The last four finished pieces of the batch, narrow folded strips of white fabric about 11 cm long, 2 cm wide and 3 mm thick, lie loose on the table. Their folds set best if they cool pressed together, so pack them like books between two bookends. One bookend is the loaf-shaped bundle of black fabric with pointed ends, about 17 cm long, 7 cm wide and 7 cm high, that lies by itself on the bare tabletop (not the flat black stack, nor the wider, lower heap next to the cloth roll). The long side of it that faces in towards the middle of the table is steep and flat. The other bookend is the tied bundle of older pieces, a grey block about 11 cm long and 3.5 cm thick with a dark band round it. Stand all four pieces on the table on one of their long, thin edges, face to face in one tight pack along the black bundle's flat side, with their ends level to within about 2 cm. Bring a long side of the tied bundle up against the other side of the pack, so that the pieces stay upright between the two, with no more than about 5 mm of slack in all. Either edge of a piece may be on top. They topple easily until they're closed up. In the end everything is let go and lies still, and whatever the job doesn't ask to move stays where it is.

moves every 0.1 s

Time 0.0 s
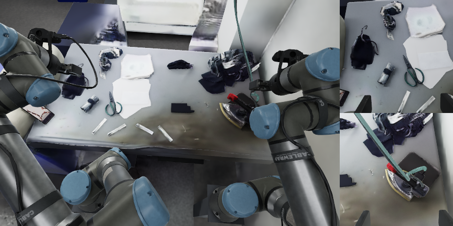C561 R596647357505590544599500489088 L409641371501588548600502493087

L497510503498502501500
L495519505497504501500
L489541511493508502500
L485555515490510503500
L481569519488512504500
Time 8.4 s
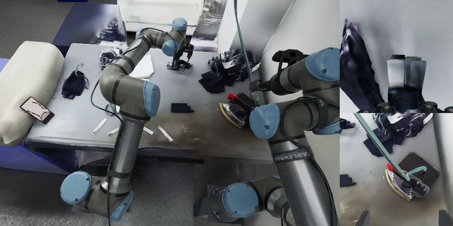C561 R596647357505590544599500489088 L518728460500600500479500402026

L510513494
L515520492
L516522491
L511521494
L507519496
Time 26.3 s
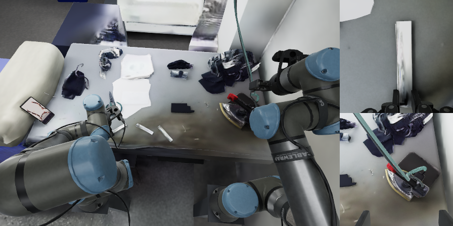C561 R596647357505590544599500489088 L426743353500600500558500418018

L500500500500500500482
L500500500500500500482
L500500500500500500482
L500491500
L500482500
L516472506500495500490
L532470511500489500490
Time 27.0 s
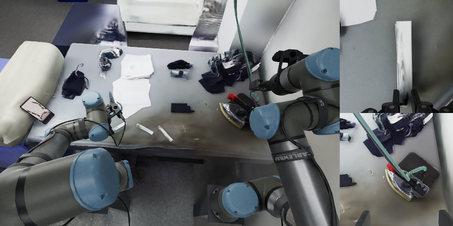C561 R596647357505590544599500489088 L429737354500600500560499420017

L553478517500482500490
L561489519501479501490
L568497520500477501490
L567497521500477500490
L567497521500477500490
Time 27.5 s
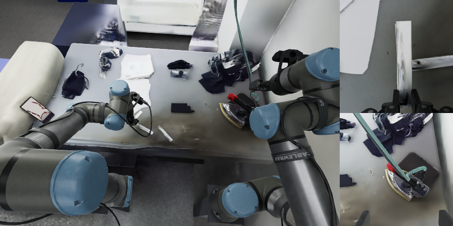C561 R596647357505590544599500489088 L457732364500600500583500445017

L568498521500477500490
L569498521500477500490
L568498521500477500490
L566498519500478500490
L563498519500478500490
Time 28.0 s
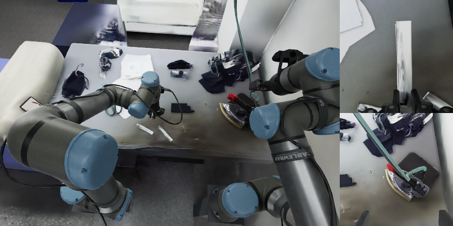C561 R596647357505590544599500489088 L487731374500600500598500478017

L553498516500482500490
L545498513500485500490
L530499508500490500490
L521500506500493500490
L509500503500497500490
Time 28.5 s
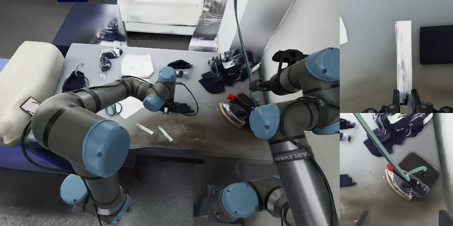C561 R596647357505590544599500489088 L503730380500600500600500497017

L504500502
hold
hold
L507503502
L514507503
L525513505
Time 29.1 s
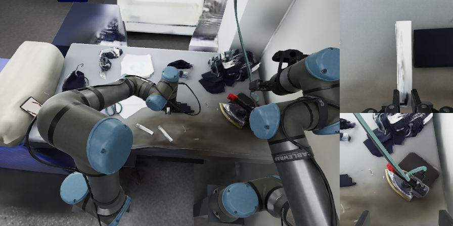C561 R596647357505590544599500489088 L507732380499600500600501497017

L531516506500499500490
L528517506
L521515504
L510513502
L506511501
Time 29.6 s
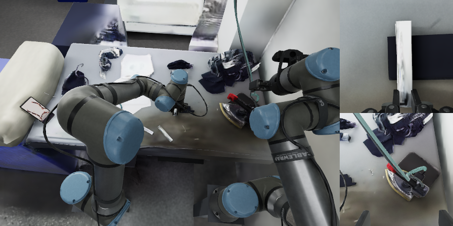C561 R596647357505590544599500489088 L516739383499600500600501498017

L502509501
L501507500
L500504499
L500502499
hold
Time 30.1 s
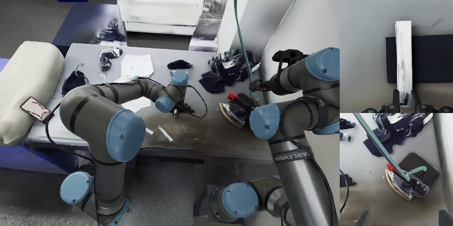C561 R596647357505590544599500489088 L516741383499600500600501498017

hold
hold
L500500500500500500514
L500500500500500500510
L500500500500500500510
L500500500500500500505
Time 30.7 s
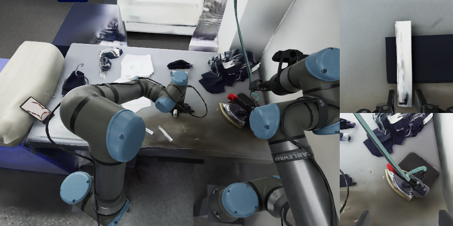C561 R596647357505590544599500489088 L516741383499600500600501498028

hold
hold
hold
L500491500
L500482500
L493468495500494500516
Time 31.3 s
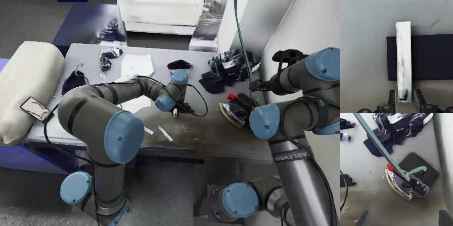C561 R596647357505590544599500489088 L516737382499600500600501499027

L486461490500489500516
L471472478500476500516
L461488470500468500500
L454500464501462500500
L454499465501462499500
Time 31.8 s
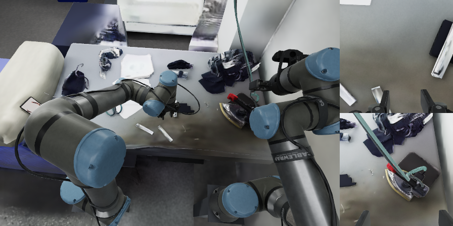C561 R596647357505590544599500489088 L502729370499600500592501540043

L455500466501463499500
L456500467500464500500
L463500473500470500500
L469500477500475500500
L479500485500484500500
